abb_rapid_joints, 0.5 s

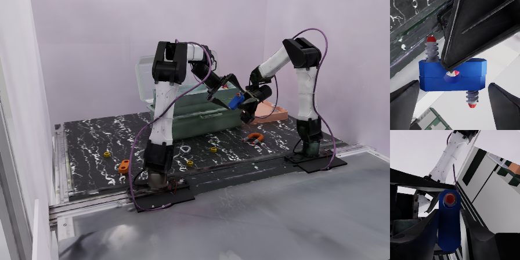R joints 11 101 61 -69 -74 45, 208 -93 182, -27 92 -27, -84 -36 -41, 26. L joints -44 110 101 -62 45 -43, 192 -68 212, -32 -67 -67, -1 -70 71, 83. Camera -919 553 583, 86 -35 -37, -38 -93 0
T_ROB_R: MoveAbsJ [10.6,100.7,61.4,-69.4,-73.7,45.0], vmax, fine, tool0;
T_ROB_R: g_MoveTo 25.6;
T_ROB_L: MoveAbsJ [-43.5,109.6,101.0,-61.8,45.0,-43.4], vmax, fine, tool0;
T_ROB_L: g_MoveTo 82.6;

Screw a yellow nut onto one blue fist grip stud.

T_ROB_R: g_MoveTo 0.0;
T_ROB_L: MoveAbsJ [-36.0,96.6,93.6,-75.1,34.4,-41.5], vmax, fine, tool0;
T_ROB_L: g_MoveTo 73.2;
